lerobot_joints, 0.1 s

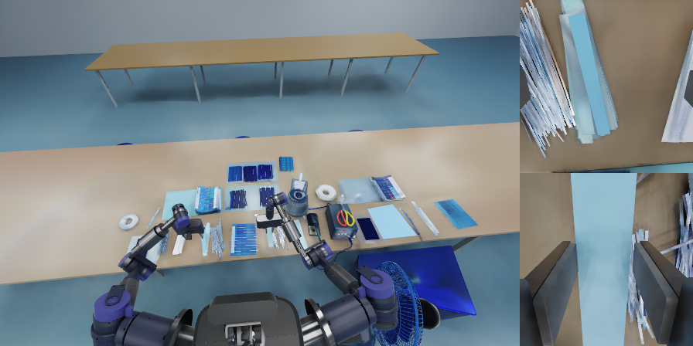R joints 144 -94 -96 -60 4 114 22, 528 -127 58, -1 0 -100, 4 -100 0, 31. L joints 39 62 -48 -99 -58 116 118, 483 327 142, 0 0 -100, 3 100 0, 89. Camera -109 -42 1320, 67 -3 -74, -7 -100 -2
{"right_j1.pos": 143.8, "right_j2.pos": -94.3, "right_j3.pos": -95.7, "right_j4.pos": -60.4, "right_j5.pos": 4.4, "right_j6.pos": 114.1, "right_j7.pos": 21.8, "right_grip.pos": 35, "left_j1.pos": 38.7, "left_j2.pos": 61.6, "left_j3.pos": -48.3, "left_j4.pos": -98.7, "left_j5.pos": -57.7, "left_j6.pos": 115.6, "left_j7.pos": 118.4, "left_grip.pos": 99}

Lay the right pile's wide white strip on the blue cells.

{"right_j1.pos": 147.1, "right_j2.pos": -99.2, "right_j3.pos": -96.2, "right_j4.pos": -52.3, "right_j5.pos": 2.1, "right_j6.pos": 109.2, "right_j7.pos": 27.0, "right_grip.pos": 31, "left_j1.pos": 39.0, "left_j2.pos": 61.6, "left_j3.pos": -48.3, "left_j4.pos": -99.0, "left_j5.pos": -57.7, "left_j6.pos": 115.2, "left_j7.pos": 118.8, "left_grip.pos": 100}
